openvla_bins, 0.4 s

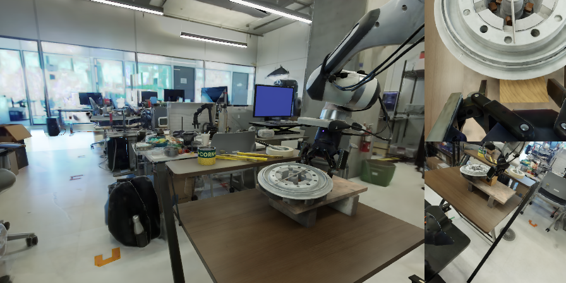R 341 114 687, -32 95 3, -49 -19 85, 86. Camera 358, 2 -98 -20

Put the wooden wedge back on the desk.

128 126 128 127 128 127 132
